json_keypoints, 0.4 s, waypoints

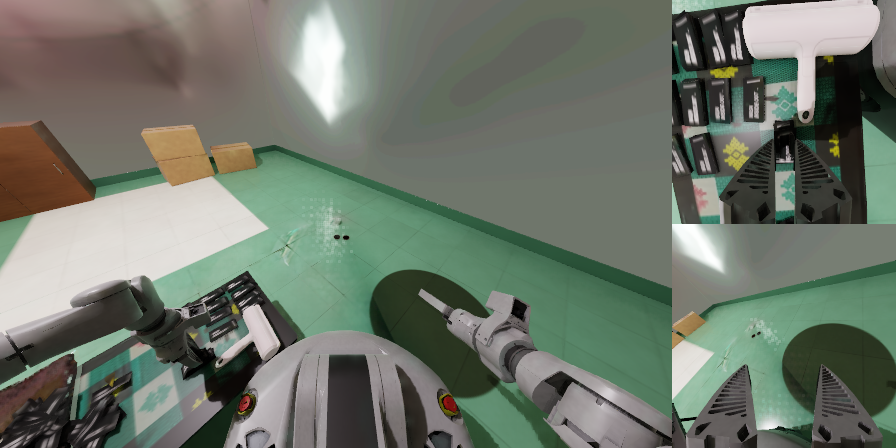R 343 -278 223, 78 -1 -62, -32 -86 -39, 119. L 271 471 42, 2 2 -100, -79 -62 -2, 33. Base. Camera 40 28 733, 81 0 -59, 0 -100 0
{"right": {"points": [249.1, -276.5, 297.6, 365.5, -218.3, 249.8, 320.5, -338.0, 196.0]}, "left": {"points": [269.4, 468.7, 162.4, 250.5, 454.4, 41.8, 292.2, 487.1, 43.0]}, "base": [0.0, 0.0, 0.000]}

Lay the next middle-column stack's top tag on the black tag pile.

{"right": {"points": [249.1, -276.5, 297.7, 365.5, -218.3, 249.9, 320.5, -338.1, 196.1]}, "left": {"points": [274.6, 462.9, 157.2, 257.0, 449.6, 36.8, 295.6, 479.6, 37.8]}, "base": [-0.1, 0.0, 0.000]}
